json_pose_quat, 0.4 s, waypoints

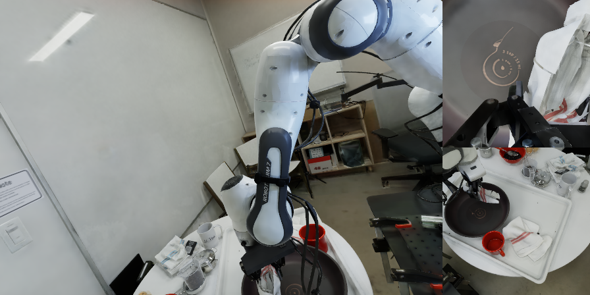R 524 76 94, -1 -1 -100, 86 51 -2, 54. Camera 301 570 649, 40 -89 -21, -88 -32 -34
{"arm": {"position": [0.524, 0.076, 0.094], "rotation": [0.003, -0.495, -0.869, 0.010], "gripper": 0.054}}

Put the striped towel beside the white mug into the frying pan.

{"arm": {"position": [0.524, 0.076, 0.080], "rotation": [0.003, -0.503, -0.864, 0.000], "gripper": 0.022}}
